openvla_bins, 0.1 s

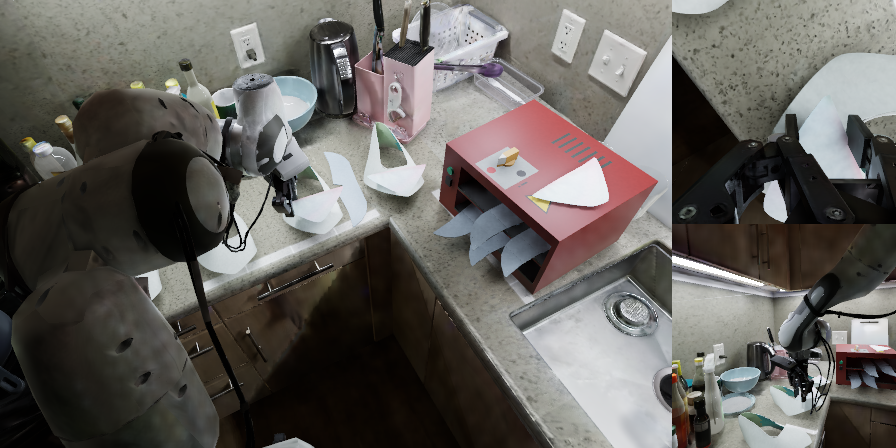R -105 -43 1038, 11 60 79, 11 -80 59, 40. Camera 862, -10 -61 -79

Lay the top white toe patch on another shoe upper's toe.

128 128 128 128 128 128 3
